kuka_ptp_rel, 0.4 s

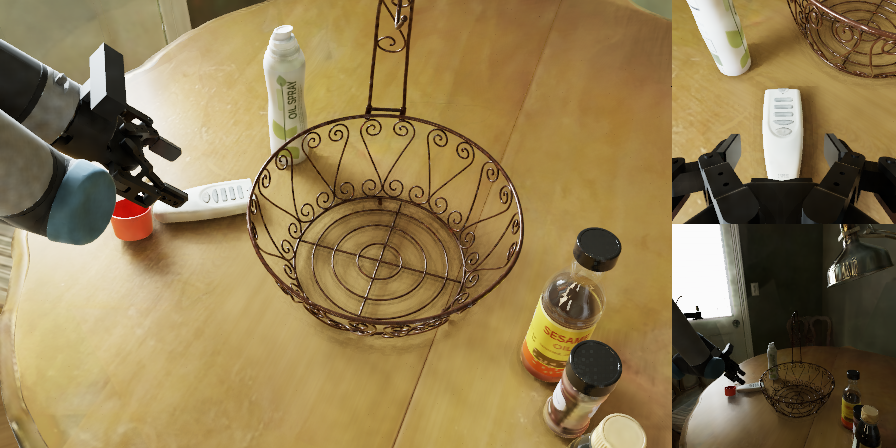R joints -145 -64 129 -180 -122 49, 435 308 72, 60 -23 -76, -36 -93 0, 73. Camera 260 -290 675, 37 53 -76, 82 -57 0

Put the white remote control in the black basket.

PTP_REL {A1 -1.30, A2 2.73, A3 -0.58, A4 -2.85, A5 0.57, A6 -1.37}
